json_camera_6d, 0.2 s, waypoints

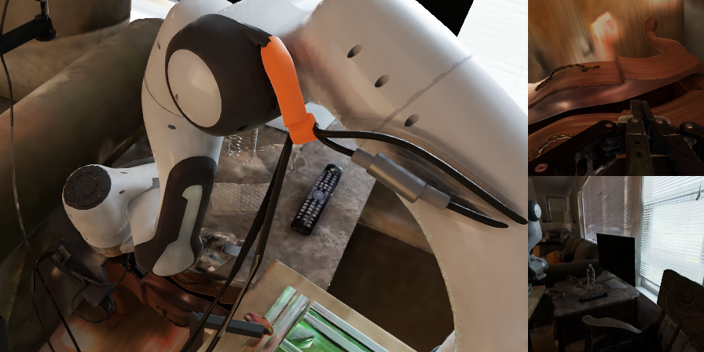R -269 178 1023, -6 48 88, -75 -60 27, 0. Camera 875, 10 -67 -73
{"arm": {"position": [-0.269, 0.178, 1.023], "rotation": [-0.658, 0.643, -0.392, -0.751, -0.601, 0.275], "gripper": 0.000}}

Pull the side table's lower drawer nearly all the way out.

{"arm": {"position": [-0.288, 0.181, 1.061], "rotation": [-0.548, 0.796, -0.256, -0.836, -0.515, 0.188], "gripper": 0.000}}
